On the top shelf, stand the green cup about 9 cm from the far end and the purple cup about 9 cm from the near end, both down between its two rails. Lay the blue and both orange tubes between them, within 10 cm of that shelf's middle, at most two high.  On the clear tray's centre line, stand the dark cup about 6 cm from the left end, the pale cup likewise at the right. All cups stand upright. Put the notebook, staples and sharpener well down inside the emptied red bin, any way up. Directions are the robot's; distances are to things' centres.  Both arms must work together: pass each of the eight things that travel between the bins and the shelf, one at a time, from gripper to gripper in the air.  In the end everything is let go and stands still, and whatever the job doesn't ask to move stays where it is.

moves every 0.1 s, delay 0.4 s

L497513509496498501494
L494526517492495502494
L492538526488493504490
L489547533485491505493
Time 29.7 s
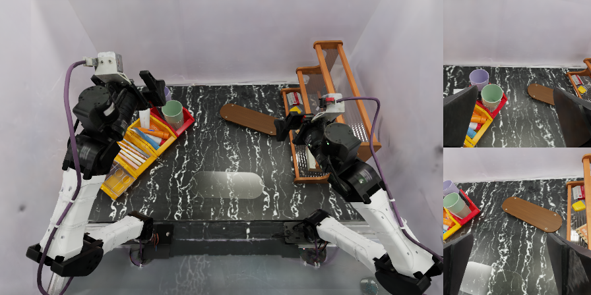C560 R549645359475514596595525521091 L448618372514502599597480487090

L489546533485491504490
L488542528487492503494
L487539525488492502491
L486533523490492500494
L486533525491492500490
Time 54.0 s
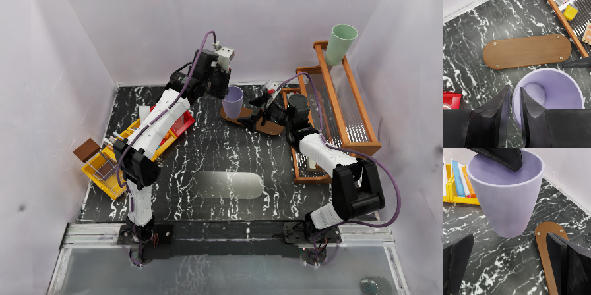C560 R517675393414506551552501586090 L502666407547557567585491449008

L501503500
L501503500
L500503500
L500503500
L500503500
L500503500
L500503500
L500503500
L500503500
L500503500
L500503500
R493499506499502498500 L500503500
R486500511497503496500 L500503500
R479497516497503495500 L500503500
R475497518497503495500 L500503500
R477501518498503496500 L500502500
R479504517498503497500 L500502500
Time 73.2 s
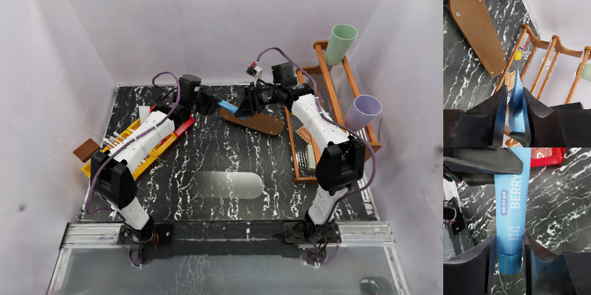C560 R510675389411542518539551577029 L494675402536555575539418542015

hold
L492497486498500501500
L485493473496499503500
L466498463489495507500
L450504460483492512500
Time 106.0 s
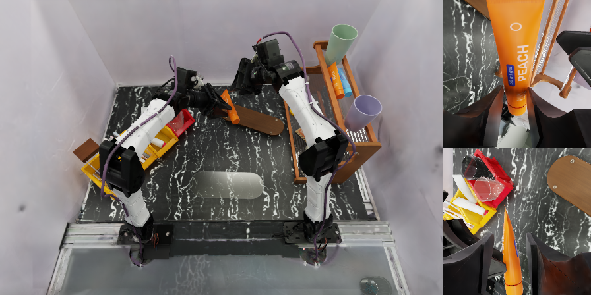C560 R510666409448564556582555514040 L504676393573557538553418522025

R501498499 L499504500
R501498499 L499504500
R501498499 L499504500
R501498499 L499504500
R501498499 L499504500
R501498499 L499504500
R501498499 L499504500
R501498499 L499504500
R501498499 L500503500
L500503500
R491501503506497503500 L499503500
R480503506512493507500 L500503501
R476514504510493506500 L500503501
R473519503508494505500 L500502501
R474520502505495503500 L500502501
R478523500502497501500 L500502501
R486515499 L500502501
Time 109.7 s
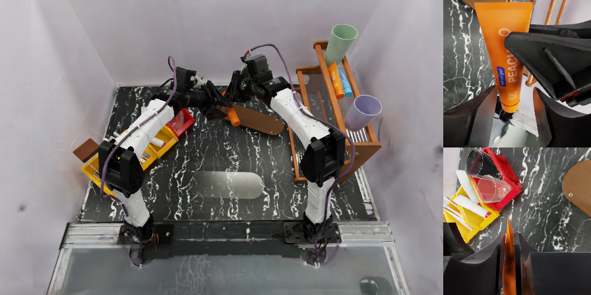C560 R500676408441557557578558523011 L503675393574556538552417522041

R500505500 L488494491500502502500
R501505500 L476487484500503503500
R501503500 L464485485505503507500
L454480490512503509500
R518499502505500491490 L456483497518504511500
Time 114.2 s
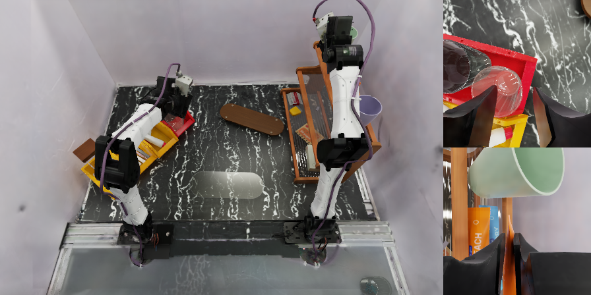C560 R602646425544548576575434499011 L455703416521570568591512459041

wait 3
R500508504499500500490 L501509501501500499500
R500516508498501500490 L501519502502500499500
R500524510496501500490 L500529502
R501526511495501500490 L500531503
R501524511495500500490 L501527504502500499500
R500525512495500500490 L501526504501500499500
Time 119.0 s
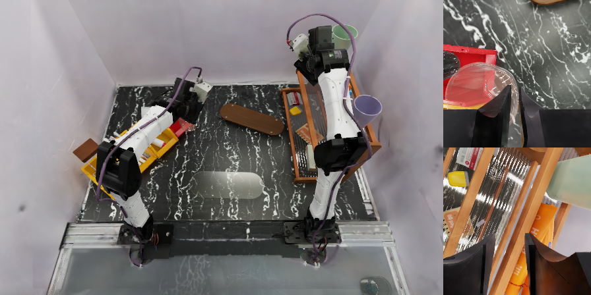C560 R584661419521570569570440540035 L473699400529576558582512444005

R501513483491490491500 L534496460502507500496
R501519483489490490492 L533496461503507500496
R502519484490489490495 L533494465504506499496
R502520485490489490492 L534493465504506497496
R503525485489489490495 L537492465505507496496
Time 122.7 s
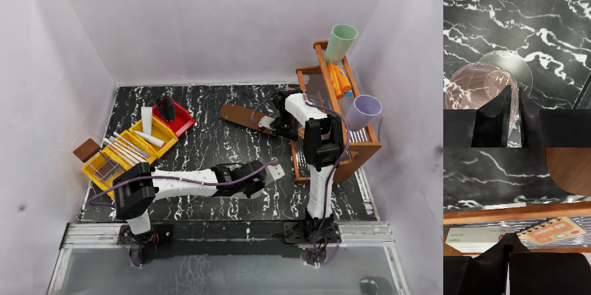C560 R573726390517598494518503598000 L531717335560572534538511408005

R520506506505513504500 L501502503
R517503504505511504500 L500502502
R510501502503507502500 L499502501
R505501501502503501500 L499502501
R501499501 L499502501
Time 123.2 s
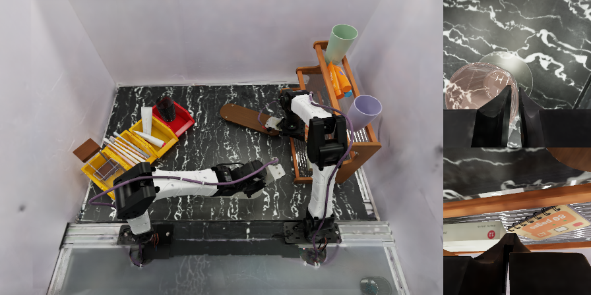C560 R581728391520598495521500598000 L531717335560572534538511408005

L499502501
R501499501 L499502500
R501499501 L499502500
R501498501 L499502500
R501498501 L499502500
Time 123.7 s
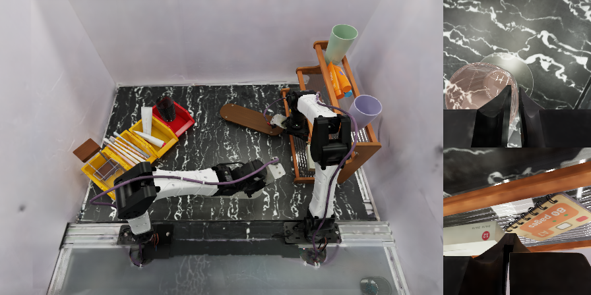C560 R585729392516599496531498595000 L532717336560572534539511408005

R501497501 L499502500
R501497501 L499502499
R501498500 L499502499
R501498500 L499502499
R501498500 L498502499
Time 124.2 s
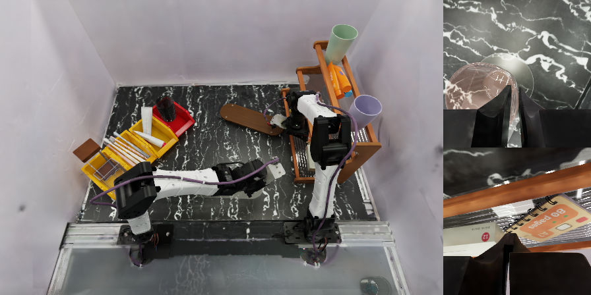C560 R585729392516599497531498595000 L532717336560572534539511408005

R501497501 L499502499
R500497501 L499501499
R500497501 L498502499
R500498501 L498502499
R501497501 L499501499
R500498500 L499501499
L499501500
L499501499
L499501499
L499501500
L499502500
L499501500
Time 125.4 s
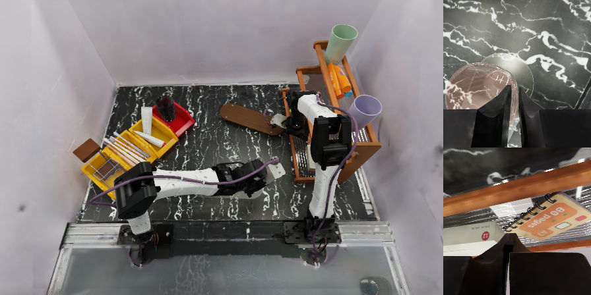C560 R585729392516599497531498595000 L532717336560572534539511408005

L499501500500500500520
L499501500500500500520
L499501500500500500518
L503494501
L505487501501500496500
L505488501501500496500
L505488501501500496500
R497507500501504501500 L501477499500500499500
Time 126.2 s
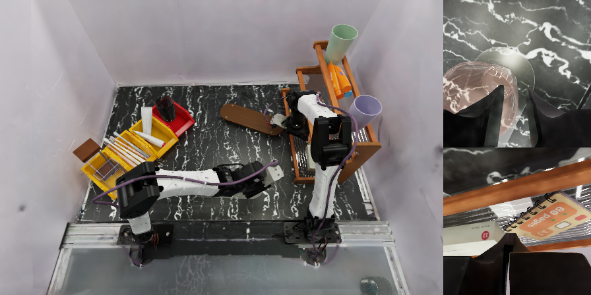C560 R585729392516599498531497595000 L530721335558575533538512408024

R493514500501509501500 L497466497499501501500
R494518502504512501500 L490453506497499502500
R495520504507514502500 L483446514496498502500
R496521501506512502500 L468454532495494503500
R497518500505509502500 L455467544493492506500
R498510503504506501500 L452481544493492507500
R498505505504504501500 L457487539493493507500
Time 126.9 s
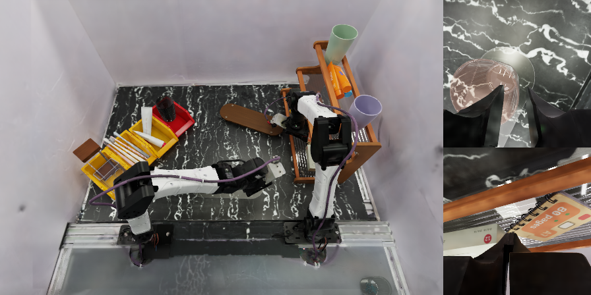C560 R585730391516599499538495593000 L530713336557575533538511408024

R498502506503502501500 L463490531494496505505
R498502505503501501500 L467490528495497504505
R501501507502494499500 L466492531496497503505
R504501510502487497500 L465493534496496504500
R506501512501482496500 L467495533496497503500
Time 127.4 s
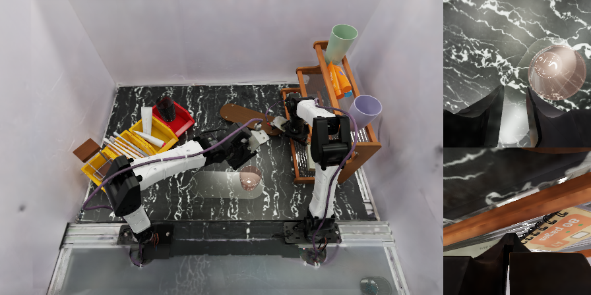C560 R585735390516599499546493589000 L514702356549579537551508415024

R508502512501480494500 L469497532496497503500
R508501513504483493500 L468502533496497502500
R509501513508486493500 L465504534496497502500
R508501512511491493500 L467503534497497501500
R508500513513494493500 L470501533497498501500
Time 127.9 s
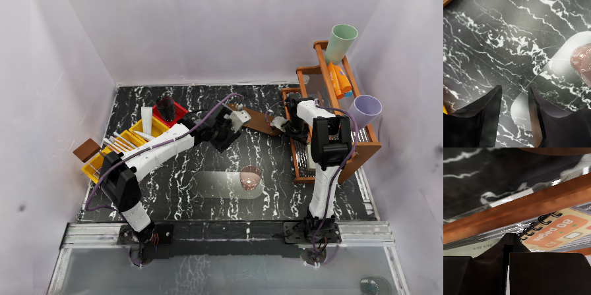C560 R586735391518598502539491592000 L500698371542581540560508420029

R507500513514498494500 L470500534498499500505
R507500512515501494500 L468501537498499499505
R505500512515506496500 L467502535499499498505
R504500511514509497500 L470503533499499498500
R504500512514512498500 L471502533501500497500
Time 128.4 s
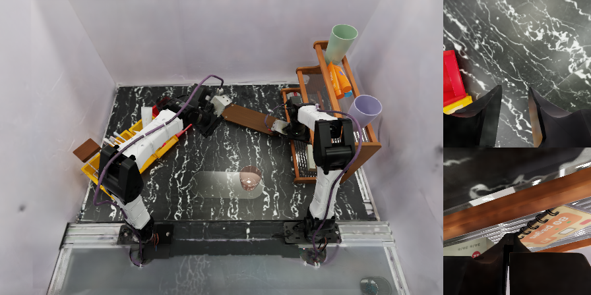C560 R589735393524596513528481594000 L485698386537583542567508426029

R503499511515514499500 L469501538502500496500
R503499510515514499500 L469501538503500496500
R503499510515514499500 L472500538504500495500
R502500509512511499500 L471499541506502494500
R501500507510509499500 L468496547509503493500
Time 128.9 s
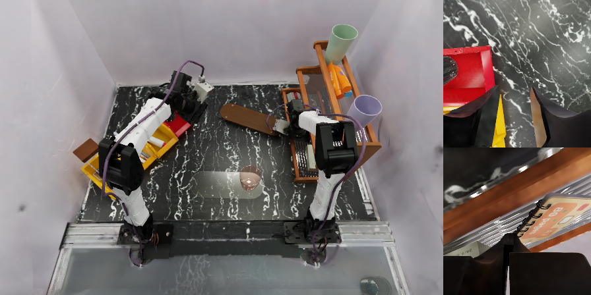C560 R591735394530592524533466588000 L469698401535582546572508431034

R500501506507506500500 L463496551510502493500
R499501505505504500500 L460497551511501494500
R498501504504502500500 L471498540509502495500
R498501504503501500500 L481499531507502496500
R498501504 L495498520505503496500
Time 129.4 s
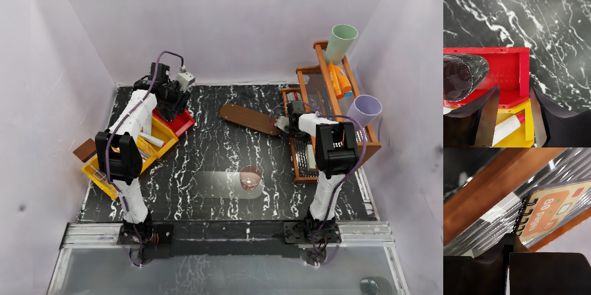C560 R593735396535588531544455578000 L453698415535578552576508436034

R498501503 L504497513504504497500
R498501503 L507497508503504497500
R498501502 L508498507502504497500
L507498506502503497500
L507498506502503497500
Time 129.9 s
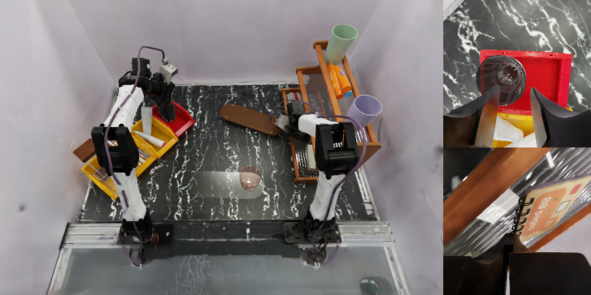C560 R593735396536587533546453575000 L439698427535573559579511439034

L506499505501502498500
L504500503
L503500502
hold
hold
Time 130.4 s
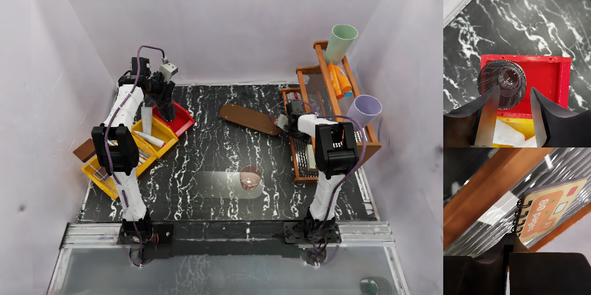C560 R592735397536587534546452574000 L440698428537572559578511438034

hold
R498493495499501499500 L502510501502500500500
R495486490499503498500 L503519503504500500500
R492482496502506494500 L503532500
R491478505507510490500 L503536496501500500500
R491477516511512488500 L502527496501500500500
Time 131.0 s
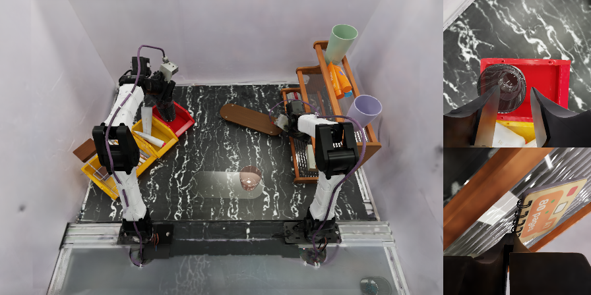C560 R592735397536587534546452574000 L441698429539571559577510437034

R493479525514514487500 L501520496502500500500
R498488525512516488500 L501511497
R503495521510517489500 L501507496
R507494520510517489500 L502500497
R509491521510517489500 L502498497
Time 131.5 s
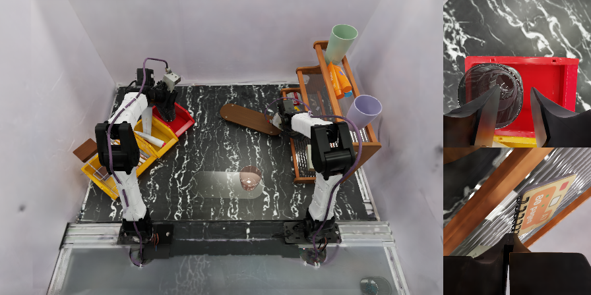C560 R588730398544582536547445569000 L441711429539571559577510437034

R512490524510517489500 L502499495
R514492526510517489500 L502500494
R518496525508516491500 L501500494
R523498522507516493500 L500497496
R525498520506515496500 L500493498
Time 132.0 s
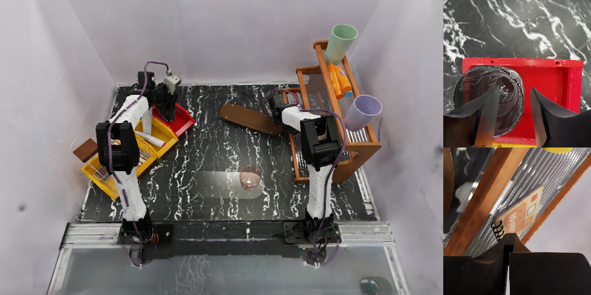C560 R587729408558572537551432553000 L441713429539570560577511437034

R530498519506515498500 L500491500
R531498519506513500500 L500492500
R529500520507512503500 L500496500
R523505518506506505500
R517509516506501508500 L500503500
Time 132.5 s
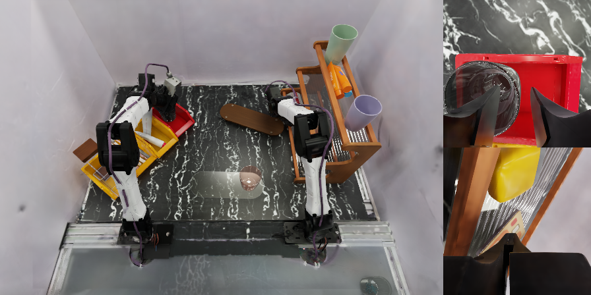C560 R590730419567565535554424537000 L441715428539571559577510437034

R512513507503498509500 L500503500
R509514501502496508500 L500503500
R506509498500496505500 L500503500
R504500500501497503500 L500503500
R503499501500498504500 L500503500
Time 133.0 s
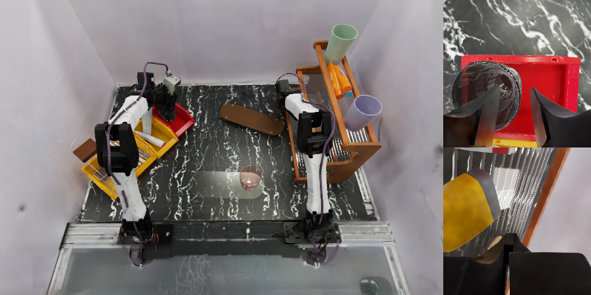C560 R598731426567566534561425525000 L441713428539570560577511437034

R503500501500499504500 L500503500
R503500501501499504500 L500503500
R503500501501499503500 L500503500
R503499500501499503500 L500503500
R503499500 L500503500
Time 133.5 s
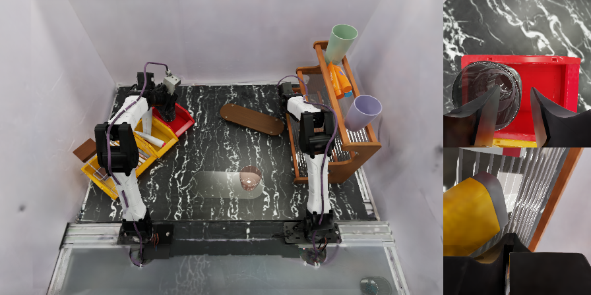C560 R599734426565567535562426526000 L441712428539570560577511437034

R502500500 L500503500
L500503500
L500503500
L500503500
L500502500
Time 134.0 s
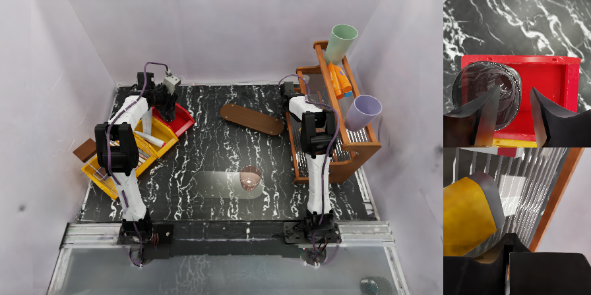C560 R599734426562569537564428526000 L441713428539570560577511437034

L500503500
L499502500
L499502500
L499502500
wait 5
L500500500500500500465
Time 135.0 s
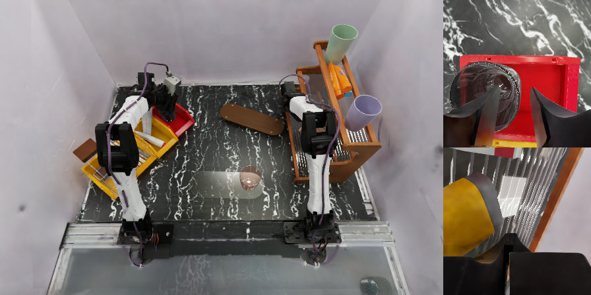C560 R600734426562569537564428526000 L441713428539570560577511437034

L500499500500500500465
L500500500500500500477
L499499501500500501494
L499499501500500501493
L499499501500500501493
R499505499 L499486496497500501494
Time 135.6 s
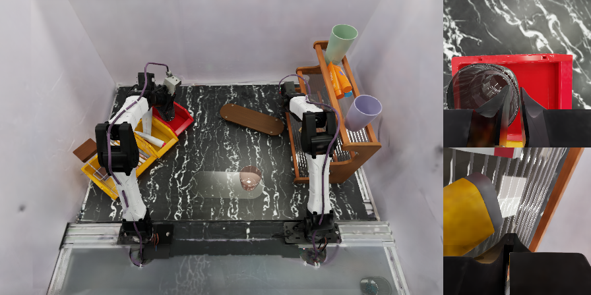C560 R600734426562569537564428526000 L441713428539570559577510437007

R499509499498499500500 L499474491495500501493
R495510495494496502500 L499455491495499501494
R490511490490493504500 L499440494
R485511487488491506500 L505435489500498501493
R482511484487490508500 L512439482500497502494
R478511482486489510500 L526462463497497503493
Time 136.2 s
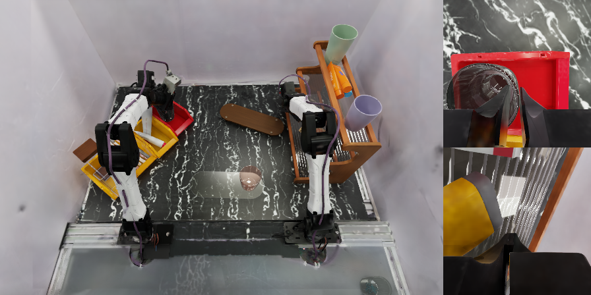C560 R600734426563569537564428526000 L441711427539573557577508437007

R474511481486489512500 L538471449497497503493
R472512479485489514500 L538473447499498502493
R470512477485490515500 L532475450501497501493
R470512477485491516500 L525481456502496501493
R470512476485491517500 L522491456501495501493
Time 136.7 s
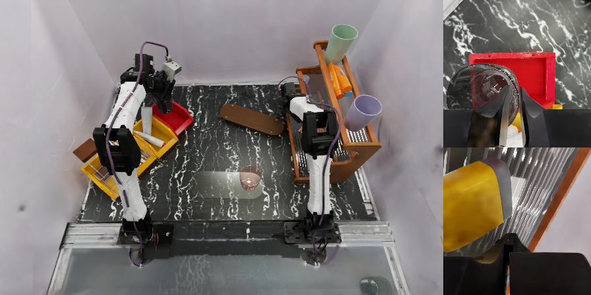C560 R599734424559572536563431535000 L445694423536575555577510437007

R472511477486493516500 L522495459502496501493
R474509477488494515500 L523493463504497500494
R478509481490496512500 L524491463506497499493
R481509484492497509500 L523491461507497498493
R484509488493497507500 L522492462507497498493
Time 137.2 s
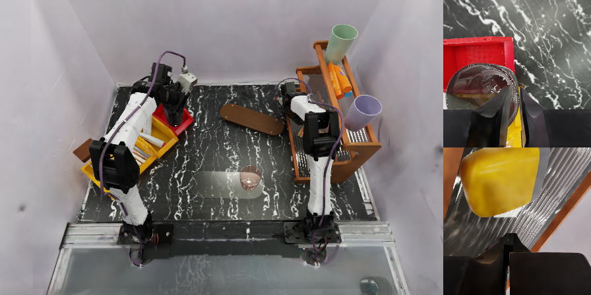C560 R595734420550580533566441546000 L458691405534579551576509435007

R485509489494498507500 L521493465507498498493
R488503490497501501500 L519495465507498497493
R491496491501503495500 L519499462507498497493
R492492492503505491500 L518500461507499496493
R493487493505506488500 L518498463508500496493
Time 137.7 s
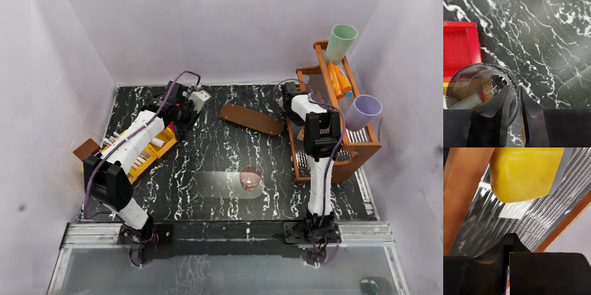C560 R592735417543585530569448551000 L469695385533582548573511432007

R494484496506505487514 L517498465508500494493
R496480498506504485505 L516500464508500494493
R495480499500496488507 L516502461508501493493
R493481499495490491500 L516502461508501492493
R492483498488483495511 L516501463507502490493
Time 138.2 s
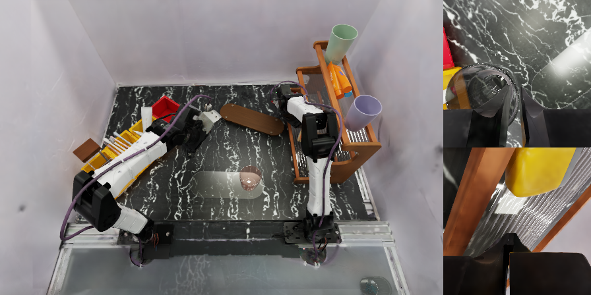C560 R590735415548582529566444549000 L476698369535581547569512429007

R492483497483478497509 L516501466507501489493
R491483498481475499514 L515504469506502489493
R488483498479473501508 L516507469506503489493
R487483499480473503512 L512512481505501490493
R486484500481474504507 L509515493505499492493
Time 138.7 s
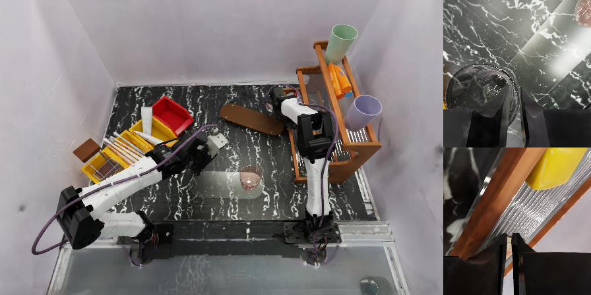C560 R587733413555578529556440557010 L483702349542578547562512423007

R487484500482473504513 L504516503504497494493
R487484501482472505508 L502516506504496495493
R488484501482471505514 L503508506503496495493
R489485501482471505509 L504502506503497495493
R490486501484473506516 L505496507504497495493
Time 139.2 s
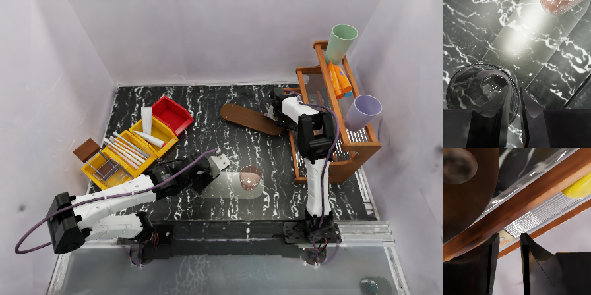C560 R586732411549584523539456581026 L486708337550575544556511418007

R490487500485474506510 L504497506503497495493
R490489497486478509522 L503498505503497496493
R491491494486480512516 L502498505503497496493
R493492488489490516528 L501498504502497497493
R496493482490498518518 L501497503502498497493
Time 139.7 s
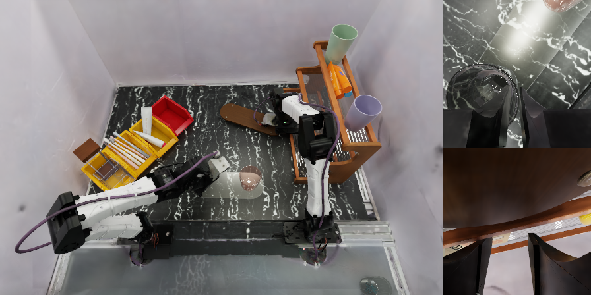C560 R583733409539591514511481598047 L486712337550574545557511418007

R499492479493509519520 L501496502
R500492476495516518508 L501497501
R501490478497517515506 L500498500
R501489481498516511500
R499489487499510508500
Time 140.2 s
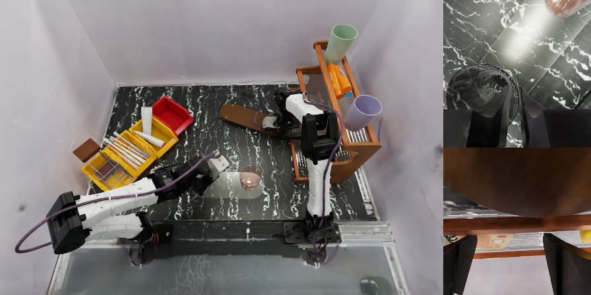C560 R581734406527596506497494600081 L486713338551572547559511420007

R498488493500506505500
R497489496501503504500
R497488498501502503500
R498488499501502502500
R498488500502502502500
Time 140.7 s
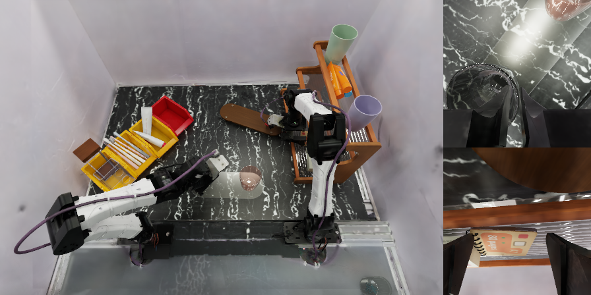C560 R583734400513599498514500599089 L487712338552570548560511420007

R499488500
R499490502
R500494502
hold
R500501502
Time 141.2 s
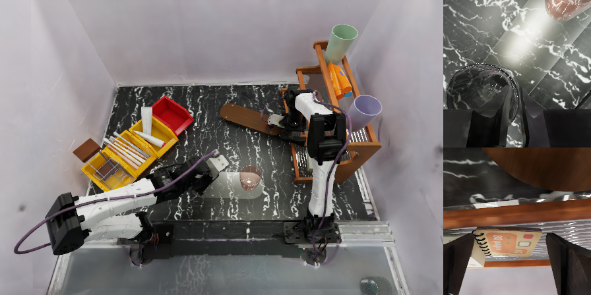C560 R583733398512599497516501599089 L487712338552570548560511420007

R500501502
R500501503
R500501503
R500501503
R500502501
R500503500
R500503499
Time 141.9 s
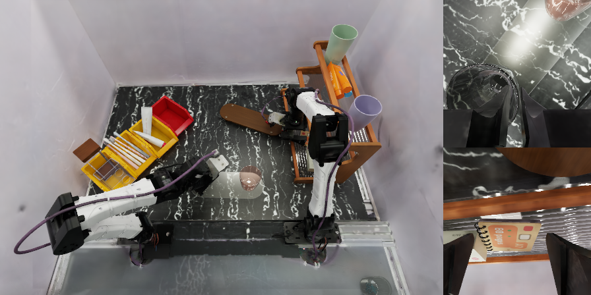C560 R583730398510599499517499599089 L487712338552571548560511420007

R500503500
R500503500
R500503500
R500503500
R500503500
R500503500
R500503500
R502507499
R503511498501499500500
R503513498
R504516495
R503513495499499500500
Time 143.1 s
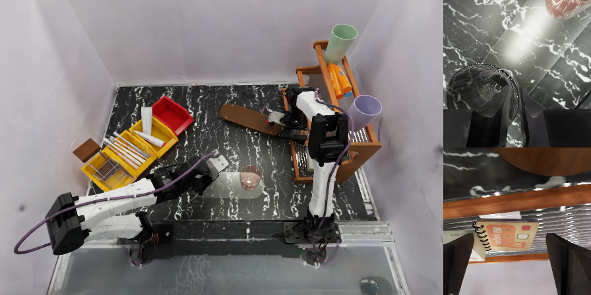C560 R583730399510599499517499599089 L487712338552571548559511420007

R503512495
R502508497
R502508496
R502507496
R502506495
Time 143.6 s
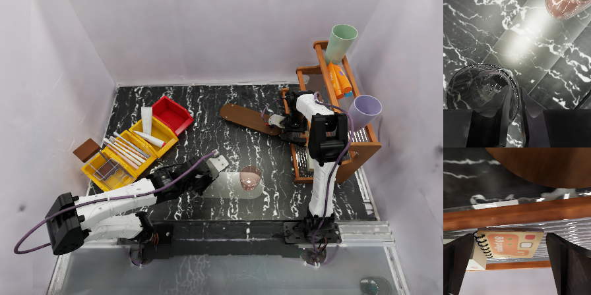C560 R583734398510599499518499598089 L487712338552571548559511420007

R502506495
R502506494
R501505495
R501504496
R501504495
R501504495498499500460 L500500500500500500517
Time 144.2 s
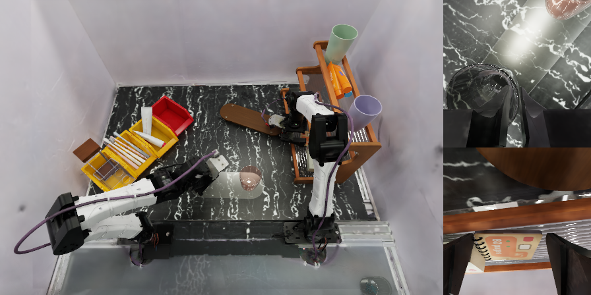C560 R583735398510599500518498598089 L486712338552571548559511420007

R501504495498499500460 L500500500500500500517
R501503498499500500460 L500500500500500500516
R501503498500500500460
R501503498500500500460
R501503498
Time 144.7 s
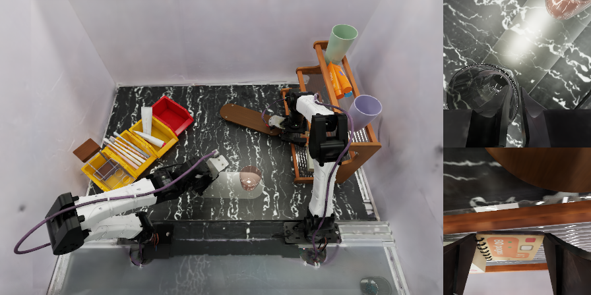C560 R584735398510599499517499599081 L487712338552571548559511420015

R501503498
R500496498499500499490 L499497499499500501500
R500488497498500499490 L498494499499500502500
R499483499498497496490 L498488499
R498479502499494493490 L498480499
R496477504500491489490 L501473500
R495478505500488487490 L501471500
R491479505500486485490 L501471501499499499500
